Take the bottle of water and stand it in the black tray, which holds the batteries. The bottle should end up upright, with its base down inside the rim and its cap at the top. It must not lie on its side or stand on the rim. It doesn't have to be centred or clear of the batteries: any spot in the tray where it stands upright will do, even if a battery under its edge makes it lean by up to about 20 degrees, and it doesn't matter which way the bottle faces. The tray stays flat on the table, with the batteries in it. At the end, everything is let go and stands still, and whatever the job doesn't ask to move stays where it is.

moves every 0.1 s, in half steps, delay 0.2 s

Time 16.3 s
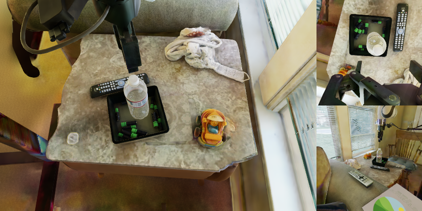C563 R483592320500600500469500595088e385460312

hold
hold
hold
hold
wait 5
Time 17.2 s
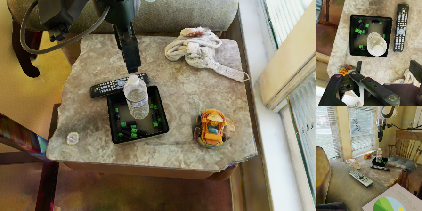C563 R483592319499600500470500595088e385460312

hold
hold
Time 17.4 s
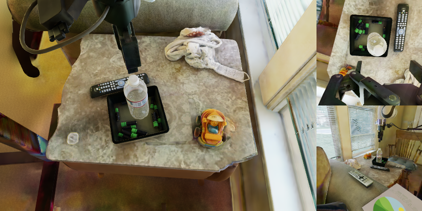C563 R483592319499600499470500595088e385460312

done
